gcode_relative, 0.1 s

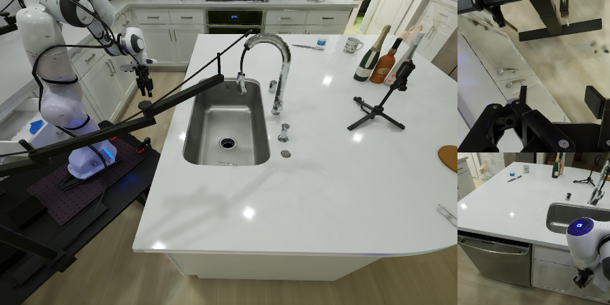R 401 82 12, -31 -25 -92, 7 95 -29, 72. Camera -209 -915 705, 55 37 -75, 56 -83 0

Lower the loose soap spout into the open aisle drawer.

G91 G1 X2.7 Y-27.4 Z2.5 A-1.5 B-1.5 C-2.3 S73.0
